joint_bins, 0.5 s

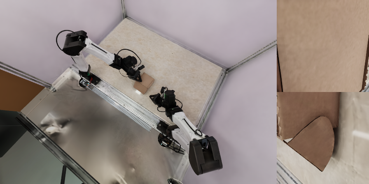R joints 47 67 18 5 -29 61, 134 -139 65, 8 79 -61, -1 -61 -79, 0. L joints -55 102 51 7 23 -66, 197 2 70, 6 -76 -65, -1 -65 76, 0. Camera -81 -171 819, 24 17 -96, 57 -82 0

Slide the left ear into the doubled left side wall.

128 128 128 127 128 128 0 128 128 128 128 128 128 0
